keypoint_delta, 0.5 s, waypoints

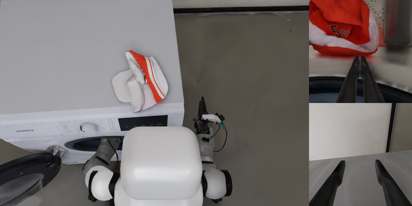R 221 1120 405, 5 10 99, -6 99 -10, 41. L -99 1215 336, 44 71 55, 81 -58 9, 3. Camera 1610, 0 94 33, 100 0 0

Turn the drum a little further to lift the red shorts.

L467530477457510520459493527
